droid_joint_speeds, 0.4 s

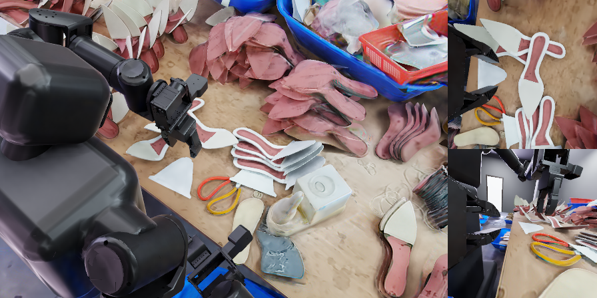R joints 40 -23 -13 -128 -67 69 32, 164 -81 40, 21 94 -28, 12 -31 -94, 31. L joints -69 36 -90 -120 152 -4 88, 338 37 68, 6 -1 -100, 16 -99 2, 62. Camera -70 -452 1038, 41 35 -84, 64 -77 0

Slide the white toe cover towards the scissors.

[-0.02, -0.03, 0.11, 0.09, 0.02, -0.06, 0.03, 0.68, -0.08, -0.06, -0.15, 0.07, 0.09, -0.11, -0.10, 0.35]
